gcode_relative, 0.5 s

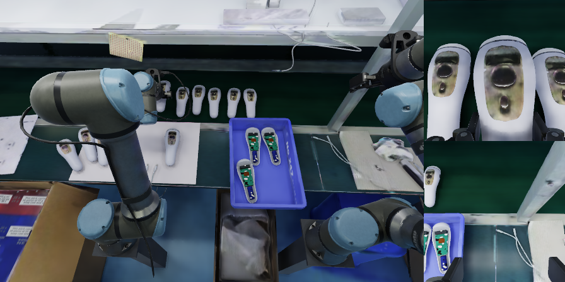R 373 -437 415, 45 1 -90, 1 -100 0, 87. L 636 310 94, 57 0 -82, 0 -100 0, 55. Camera -190 11 953, 55 4 -83, 4 -100 -2

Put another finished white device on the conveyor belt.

T2 G91 G1 X9.4 Y-0.2 Z-22.9 A-0.1 B-0.5 C0.6 S15.6
